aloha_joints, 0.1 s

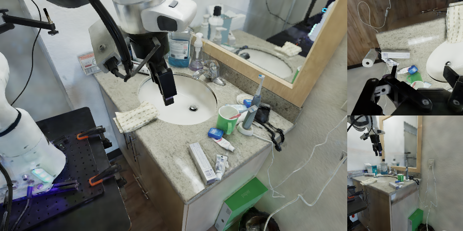R joints -8 -35 -18 -149 -8 125 -12, 367 -175 296, 17 2 -98, 15 99 4, 89. Camera 196 -518 590, 36 62 -70, 86 -50 1
[-0.145, -0.606, -0.315, -2.600, -0.131, 2.180, -0.214, 1.00]

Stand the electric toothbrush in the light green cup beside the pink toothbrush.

[0.000, -0.339, -0.439, -2.467, 0.014, 2.417, -0.446, 0.92]
